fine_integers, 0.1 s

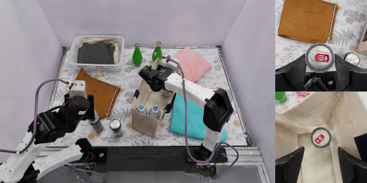R 347 -116 181, 69 -47 -55, -56 -83 1, 61. L 149 264 282, 82 -3 -58, -4 -100 -1, 53. Camera -193 39 971, 52 0 -86, 0 -100 -1
34743,-11590,18111,24363,-7338,13000,6142,14871,26428,28229,27789,-646,14416,5291

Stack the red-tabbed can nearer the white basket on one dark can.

34736,-11585,18103,24357,-7330,13006,6168,15152,26731,27375,27994,-271,14546,1167
